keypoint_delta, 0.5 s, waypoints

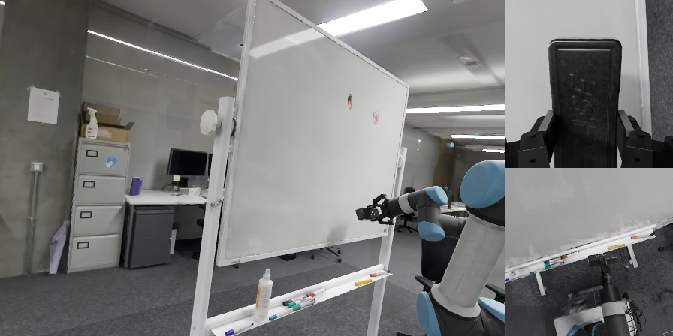R 570 191 1226, -45 46 76, 23 89 -40, 42. Camera 576, 1 5 100, 99 -14 0

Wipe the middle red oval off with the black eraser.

R482643555542637411536551430
